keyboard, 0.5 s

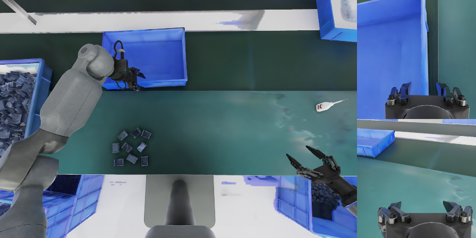R 457 569 2, -30 59 75, 94 3 35, 89. L -182 669 343, 33 92 22, 4 22 -98, 55. Camera 710, -1 97 22, 100 1 0

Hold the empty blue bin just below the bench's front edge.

L> d4 f8 w2 x1
